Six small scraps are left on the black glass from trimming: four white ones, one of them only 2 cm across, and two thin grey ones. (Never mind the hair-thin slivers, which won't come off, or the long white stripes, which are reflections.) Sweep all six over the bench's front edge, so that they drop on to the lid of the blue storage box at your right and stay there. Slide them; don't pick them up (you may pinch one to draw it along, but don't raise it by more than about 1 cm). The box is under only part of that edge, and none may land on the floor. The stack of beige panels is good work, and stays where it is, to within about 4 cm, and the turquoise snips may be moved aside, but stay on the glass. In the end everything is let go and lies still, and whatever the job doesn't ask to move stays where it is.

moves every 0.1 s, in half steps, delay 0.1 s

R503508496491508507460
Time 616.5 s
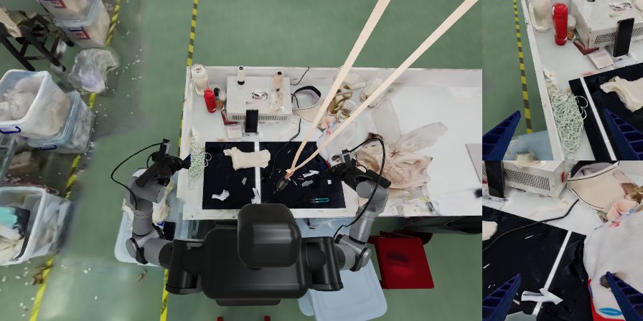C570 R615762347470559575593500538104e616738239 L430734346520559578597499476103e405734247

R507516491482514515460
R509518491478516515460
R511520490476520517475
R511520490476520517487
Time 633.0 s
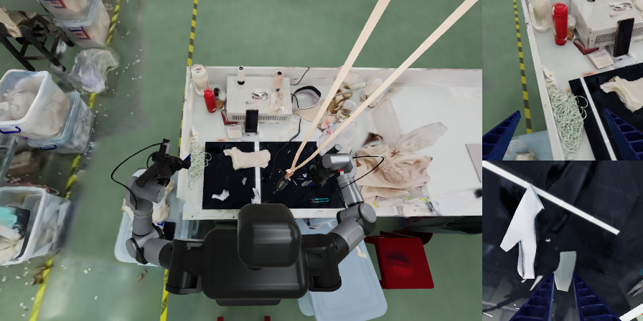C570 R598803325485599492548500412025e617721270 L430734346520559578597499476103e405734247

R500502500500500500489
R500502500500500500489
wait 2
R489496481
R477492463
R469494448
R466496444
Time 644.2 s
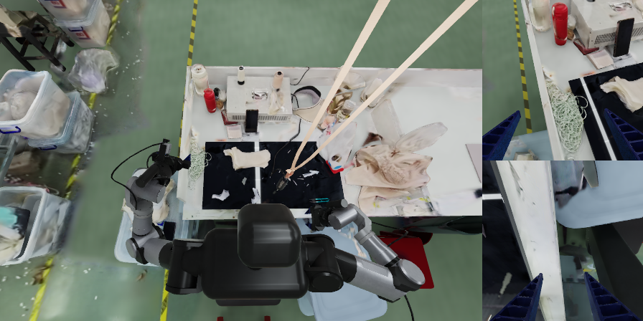C570 R586797276479598505493504400052e632702218 L430734346520559578597499476103e405734247

R433500529503532508500
R433498527501532508500
R433498529503532510500
R433500529503530510500
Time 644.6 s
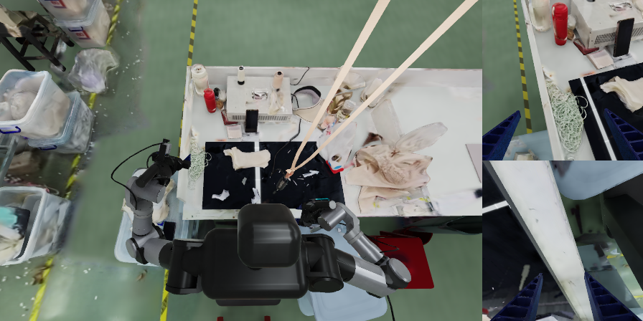C570 R573797282477596514468506406052e628714219 L430734346520559578597499476103e405734247

R433500527501530510500
R431498527501530510500
R431498525502532512500e450578501
R430498523501530510500e441578500
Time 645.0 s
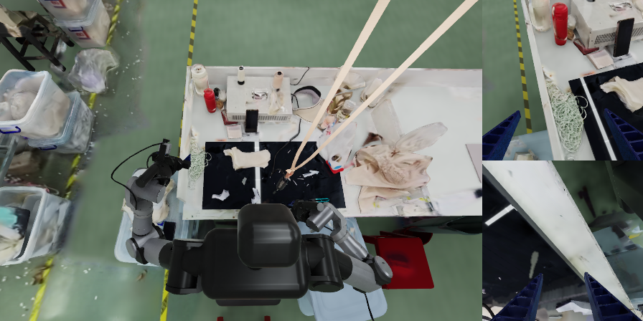C570 R560797289475595521446504416052e620729220 L430734346520559578597499476103e405734247

R430500519499530510500
R428498518499528508500
R427498514499526506500
R425498510501524506500
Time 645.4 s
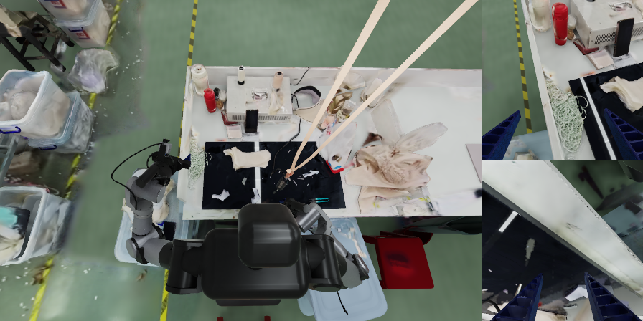C570 R547797293476593526428501431052e606743221 L430734346520559578597499476103e405734247

R426500506501524504500e411554502
R427498512500522502500e407550510
R428498520498522502500
R443500530498518502500
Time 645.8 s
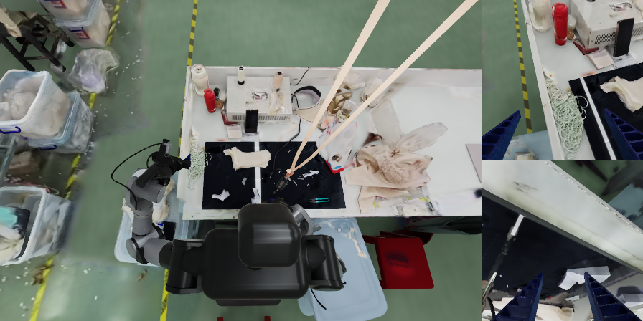C570 R533796297480593531416501445052e590753224 L430734346520559578597499476103e405734247

R458500532500514502500
R472500530500512500500
R482500515e501502534
R490500513500504500500e515498536
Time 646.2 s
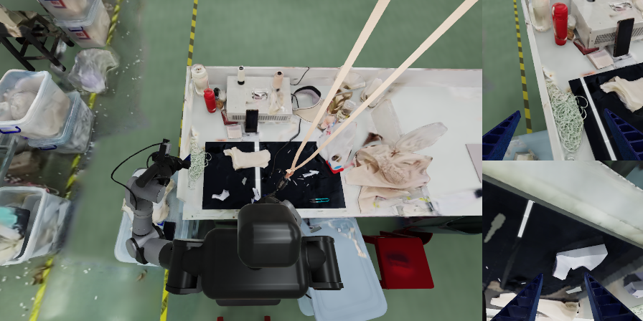C570 R526796302482593533412499453052e581756231 L430734346520559578597499476103e405734247

R494502517
R492502517500502500500
R492502515
R494500513498504500500e510498529
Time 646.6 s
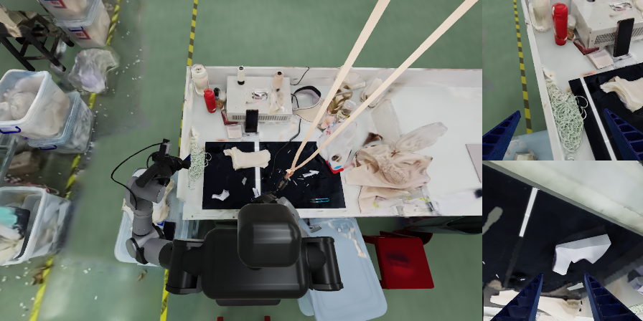C570 R525796306483593533411500454052e582756237 L430734346520559578597499476103e405734247

R495500511e514496532
R497502510
R495502509500502500500
R495502509
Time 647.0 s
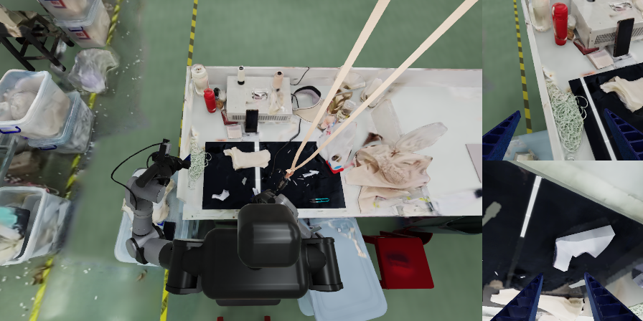C570 R524796308484593533410500456052e583756241 L430734346520559578597499476103e405734247

R497500504e510496517
Re514496514
hold
hold
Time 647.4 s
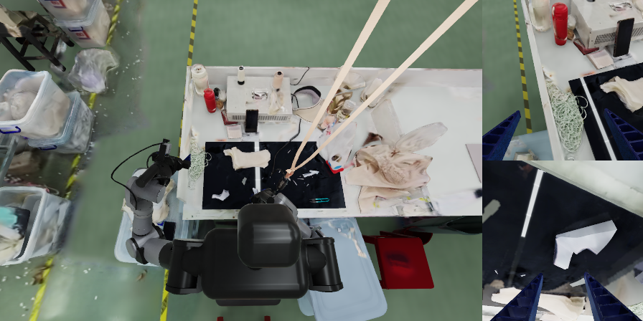C570 R524795309484593534410500456052e584756243 L430734346520559578597499476103e405734247

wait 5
R500508500500502500500
R500514500500504500500
R502516500500506500500
R500516500
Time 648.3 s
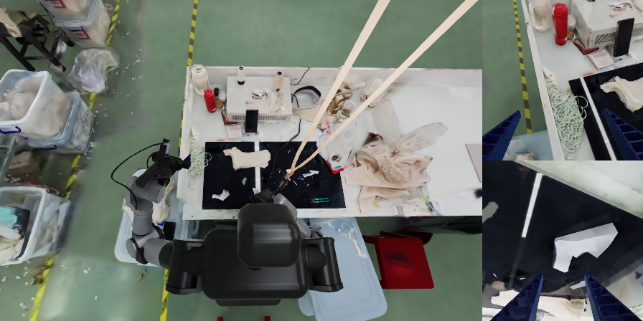C570 R524798309484593534409500458052e584755243 L430734346520559578597499476103e405734247

R498510500e512496513
R498508500498504500500e512496517
R501508504
R500510502500502498500
